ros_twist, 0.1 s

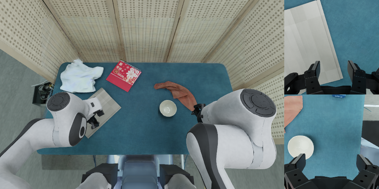R 331 -257 308, 0 -1 -100, -100 0 0, 85. L 365 249 182, 0 0 -100, -86 -52 0, 48. Camera 248 -8 881, 36 -1 -93, 2 -100 1

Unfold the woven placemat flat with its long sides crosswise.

right_twist: {linear: {x: 0.000, y: 0.000, z: 0.000}, angular: {x: 0.00, y: 0.00, z: 0.00}}
right_gripper: {position: 0.085}
left_twist: {linear: {x: 0.050, y: -0.017, z: -0.245}, angular: {x: 0.01, y: -0.01, z: 0.62}}
left_gripper: {position: 0.027}
